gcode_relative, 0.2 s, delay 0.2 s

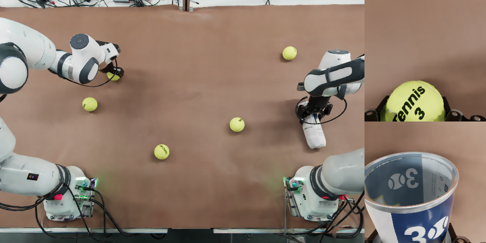R 272 -573 36, -49 -6 -87, 13 -99 0, 74. L 536 379 25, 19 -6 -98, -25 -97 1, 64. Camera -72 20 1047, 32 1 -95, 0 -100 -1

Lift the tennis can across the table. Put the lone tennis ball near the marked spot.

T1 G91 G1 X0.0 Y0.0 Z0.0 A0.0 B0.0 C0.0 S34.5
T2 G91 G1 X1.9 Y-0.2 Z0.0 A0.0 B0.0 C0.0 S24.4
